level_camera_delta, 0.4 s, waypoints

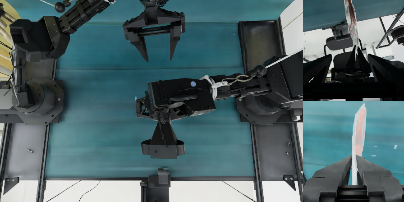R 52 529 75, 20 98 -1, -98 20 0, 2. L 19 467 219, 17 75 -64, 98 -21 2, 60. Camera 781, 0 98 20, 100 0 0

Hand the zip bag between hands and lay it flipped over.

R500500500500500500498 L527538416500503500486
